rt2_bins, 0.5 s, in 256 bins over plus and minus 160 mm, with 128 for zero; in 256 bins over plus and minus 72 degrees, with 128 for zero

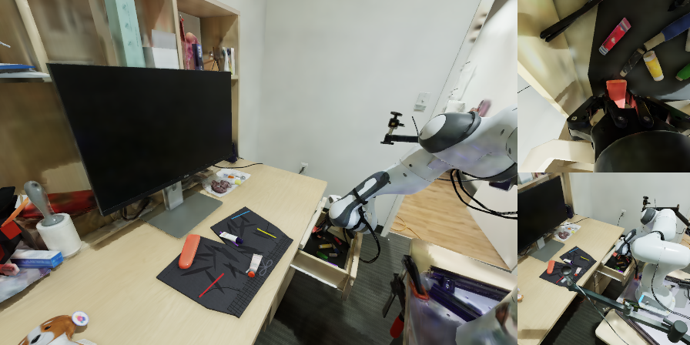R 451 -440 -180, 44 -5 -90, -7 99 -9, 40. Camera 277 390 526, 49 -75 -45, -82 -57 6

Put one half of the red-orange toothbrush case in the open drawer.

0 128 128 127 128 128 128 104
